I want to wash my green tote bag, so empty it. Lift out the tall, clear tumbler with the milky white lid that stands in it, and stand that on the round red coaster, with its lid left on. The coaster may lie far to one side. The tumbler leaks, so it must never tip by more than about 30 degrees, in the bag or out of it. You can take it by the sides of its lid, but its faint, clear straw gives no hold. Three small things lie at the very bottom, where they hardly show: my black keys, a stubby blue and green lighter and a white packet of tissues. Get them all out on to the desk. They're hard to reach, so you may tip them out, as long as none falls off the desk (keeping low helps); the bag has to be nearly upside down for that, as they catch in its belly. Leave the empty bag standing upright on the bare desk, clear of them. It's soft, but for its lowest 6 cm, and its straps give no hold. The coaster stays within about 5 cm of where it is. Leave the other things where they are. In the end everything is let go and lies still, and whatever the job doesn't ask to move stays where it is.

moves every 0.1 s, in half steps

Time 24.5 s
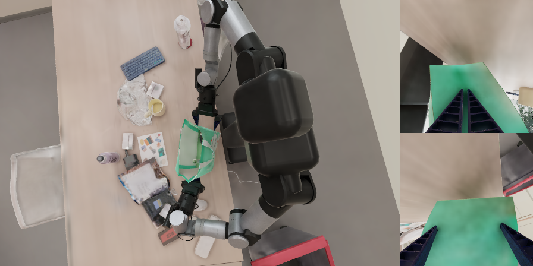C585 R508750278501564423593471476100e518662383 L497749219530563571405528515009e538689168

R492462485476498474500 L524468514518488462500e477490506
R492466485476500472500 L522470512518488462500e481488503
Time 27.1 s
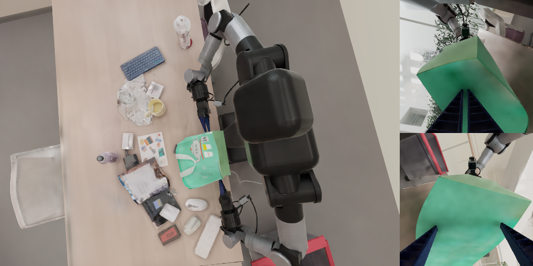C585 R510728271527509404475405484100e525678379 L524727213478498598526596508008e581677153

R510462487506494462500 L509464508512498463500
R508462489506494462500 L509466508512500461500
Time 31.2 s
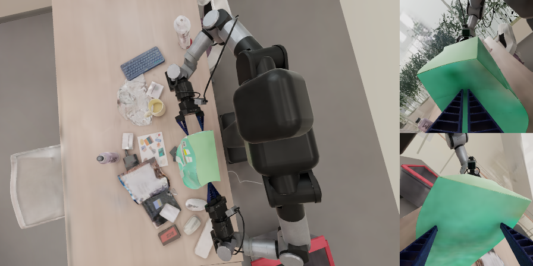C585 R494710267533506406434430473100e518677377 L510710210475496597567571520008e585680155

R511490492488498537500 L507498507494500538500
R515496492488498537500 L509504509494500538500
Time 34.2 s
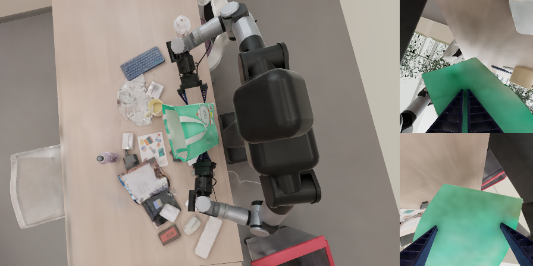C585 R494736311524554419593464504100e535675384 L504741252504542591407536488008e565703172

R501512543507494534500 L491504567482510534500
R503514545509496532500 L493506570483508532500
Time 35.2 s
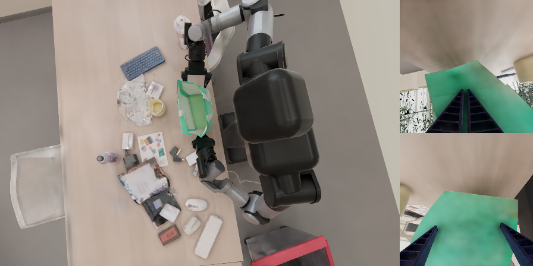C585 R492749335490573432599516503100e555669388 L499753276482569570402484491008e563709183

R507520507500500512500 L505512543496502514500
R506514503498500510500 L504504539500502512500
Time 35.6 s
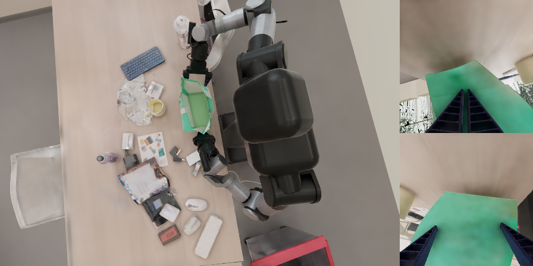C585 R493752338485574434598522503100e559672386 L499757279477571567403477492008e564711186

R504506490497500506500 L502498525503500505500
R506508491 L504498527505500505500
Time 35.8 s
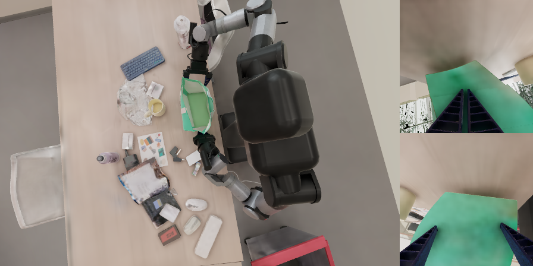C585 R493753339484574434597524503100e560672386 L499758279476571567404475492008e565711187

R506508491495500503500 L504496525503502505500
R504508488 L504496525
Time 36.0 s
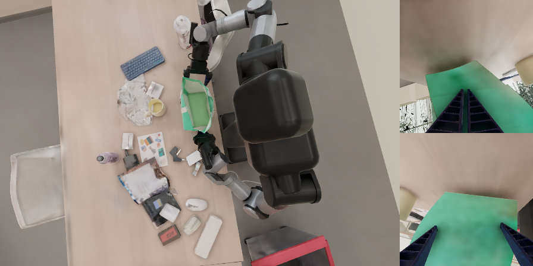C585 R493755339482573434597525502100e560673386 L499759280475571566404474492008e565711187

R504506488497500504500 L504498525504500503500
R502506486 L502496525503500505500e511508520
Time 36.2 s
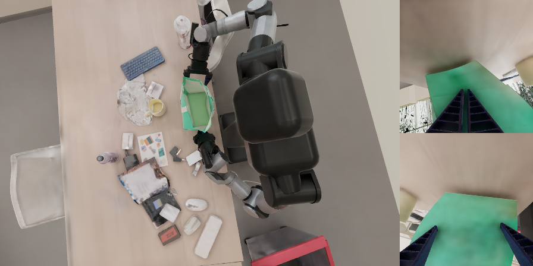C585 R492755340481574435597526502100e561673385 L498759280475571566404473492008e565712188

R505502485 L505492521
R503496482 L503488519
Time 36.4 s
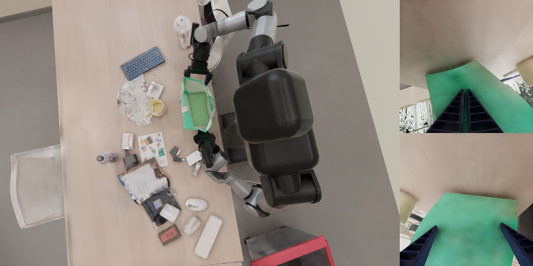C585 R493756340481574436596527502100e561674385 L499760281474571565404472493008e566712189

R503494480 L503486519
R503494480 L503486519
R503494480 L503486519
R503494480 L503486519
R503494480 L501486518
R503494480 L501486518
R503494480 L503486519
R503494480 L503486517
R503494480 L503486517
R503494480 L501486518
R501498480494498497500 L501490518502500498500
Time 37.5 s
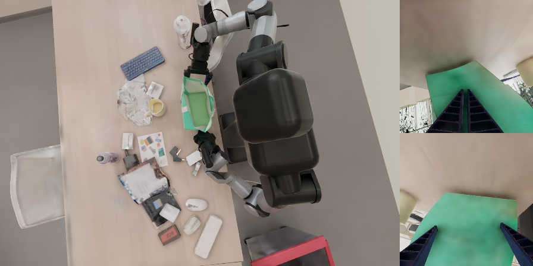C585 R493756340481574436596526502100e561674385 L499761281474572565404472492008e566712189

R501502480495498495500 L501494516499498494500
R501502482497498493500 L503494519497498491500
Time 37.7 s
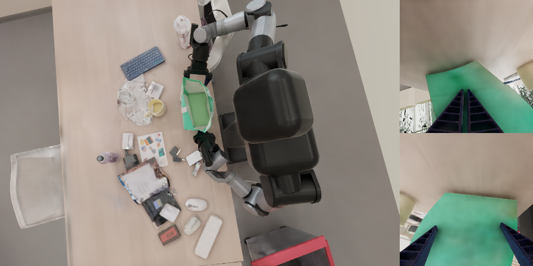C585 R493757340483575436597525502100e560674385 L499762280475574563404475492008e565713191

R501502482497500491500 L503494521499500494500
R506492503497500495500 L511486498
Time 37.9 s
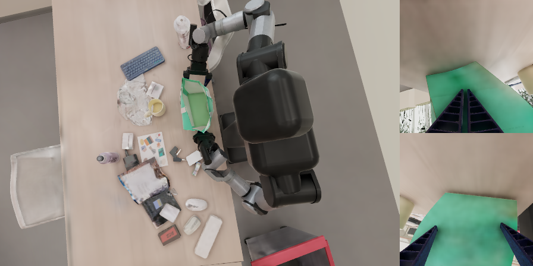C585 R493757340484575436597522502100e559674386 L499762280477575562403477492008e565713191

R513484522 L520480475
R511468532 L518470462502500500523
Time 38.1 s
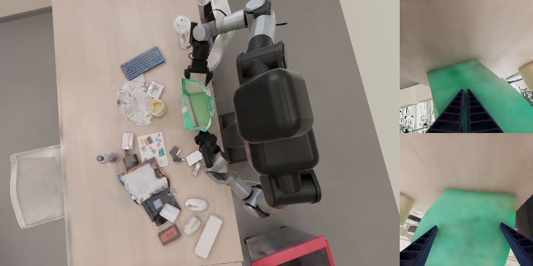C585 R494756341485574434598522502100e559673386 L501760279477574563403477493008e566712189

R505456533 L513462458498498500523
R504446525 L511446469500500500540
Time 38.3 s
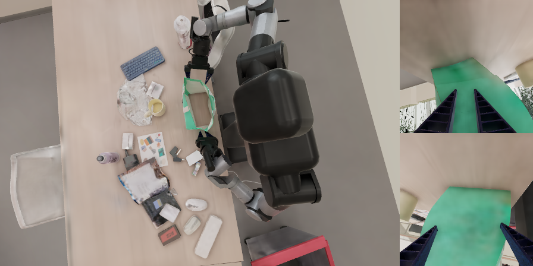C585 R495752345485574435598522502100e560670387 L503756275477575563403477492029e567710185

R506446523 L509440471500500500538
R506446523500498500504 L506436473502498500540e508492485
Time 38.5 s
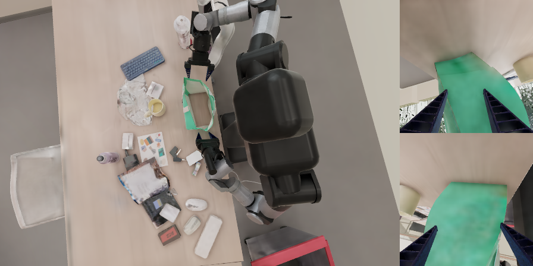C585 R495745348485574435598522502100e562665388 L504749271478575563403478492065e568709182

R504444523 L506436475502498502540e506494487
R502466512 L505464485500500500531
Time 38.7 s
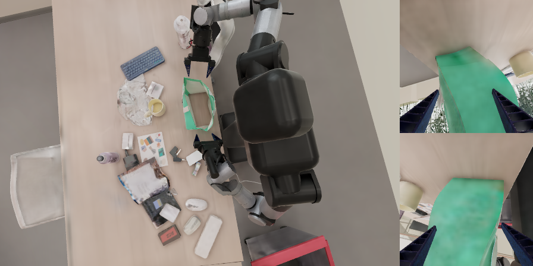C585 R496740350485574435598522503103e562663389 L505743269477574563403477492093e568708181

R500490502 L499488494500500502516
L496498497500500500505
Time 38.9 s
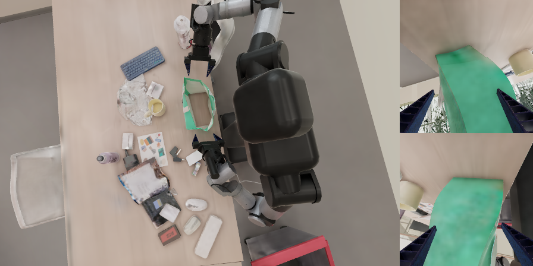C585 R496739351485574435598522503103e563662389 L505742269477574563403477492102e568708180

hold
hold
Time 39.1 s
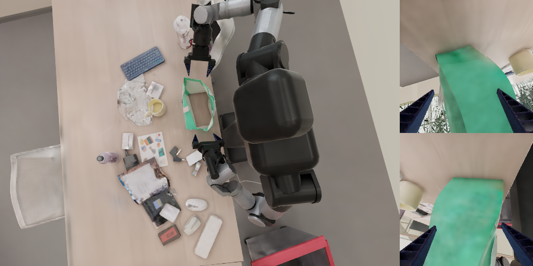C585 R496739351485574435598522503103e563662389 L505742269478574563403477492103e568708180

hold
hold
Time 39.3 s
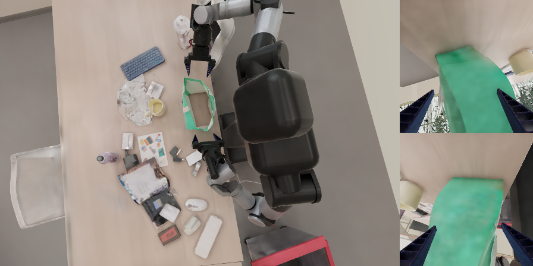C585 R496739350485574435598522503103e563662389 L505742269478574563403477492103e568708180

hold
hold
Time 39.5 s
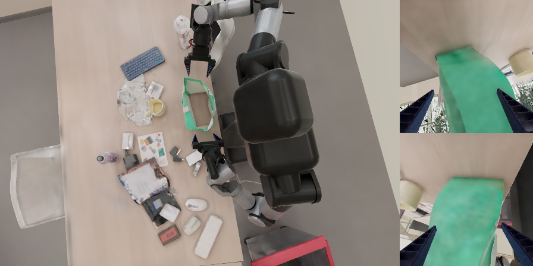C585 R496739350485574435598522503103e563662389 L505742268478574563403477492103e568708180

hold
hold
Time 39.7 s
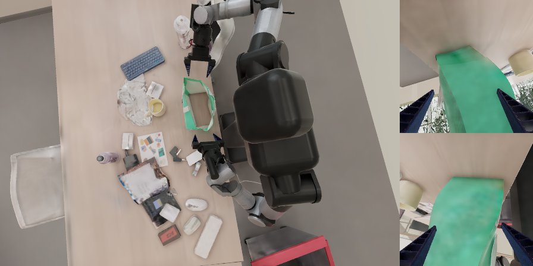C585 R496739350485574435598522503103e562662389 L505742268478574563403477492103e568708180

hold
hold
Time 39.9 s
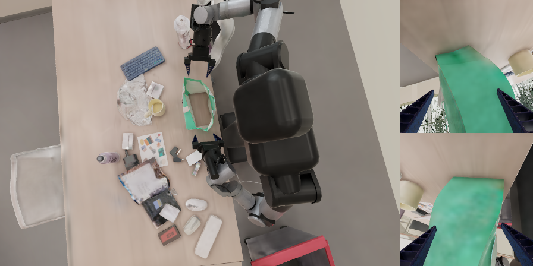C585 R496739350485574435598522503103e562662389 L505742268478574563403477492103e568708180

hold
hold
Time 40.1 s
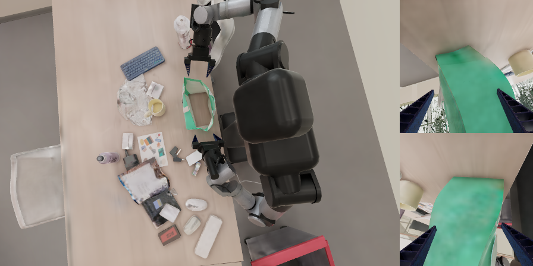C585 R496739350485574435598522503103e562662389 L505742268478574563403477492103e568708180

hold
hold
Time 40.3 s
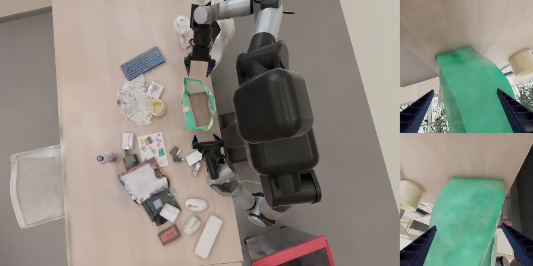C585 R496739350485574435598522503103e562662389 L505742268478574563403477492103e568708180

done
